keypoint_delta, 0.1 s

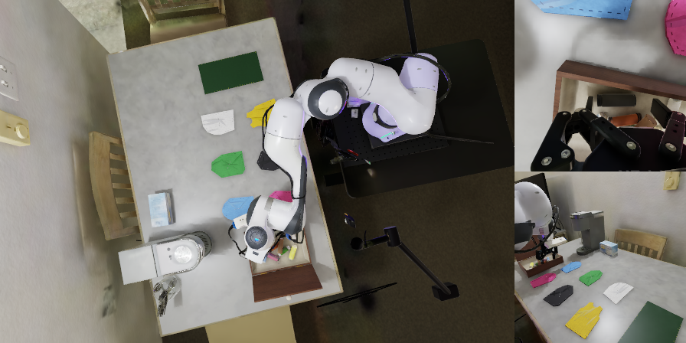R 42 1382 -124, 13 99 -8, 92 -8 39, 85. Camera 1414, 0 99 10, 100 0 0

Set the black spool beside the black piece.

R499513494500499506493501501
